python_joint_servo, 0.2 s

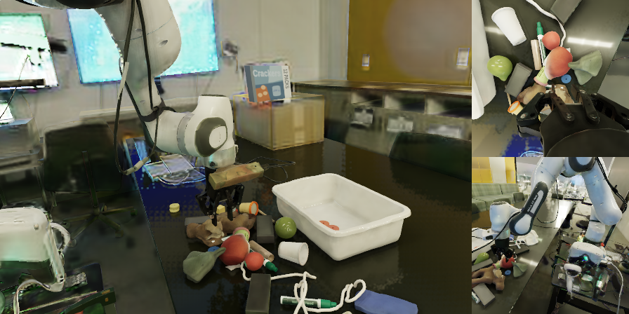R joints 13 36 16 -116 -14 152 -57, 516 310 107, 1 7 -100, -99 -11 -1, 45. Camera 268 -431 528, 36 89 -30, 92 -39 -7
arm.servo_j([0.232, 0.624, 0.285, -2.029, -0.246, 2.660, -0.999])
arm.gripper.move(0.045)

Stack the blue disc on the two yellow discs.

arm.servo_j([0.212, 0.609, 0.313, -2.078, -0.260, 2.673, -1.073])
